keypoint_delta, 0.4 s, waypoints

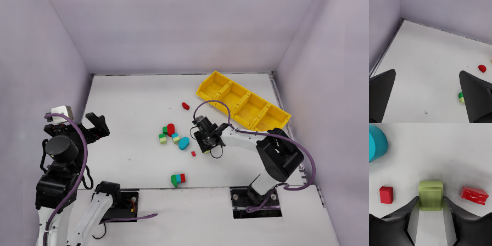R 103 923 417, -19 91 36, 88 0 47, 31. L -325 579 354, -18 13 98, 96 -18 20, 95. Camera 947, 0 86 51, 100 0 0

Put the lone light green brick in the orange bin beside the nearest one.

R513453507536506505479504479 L500500500
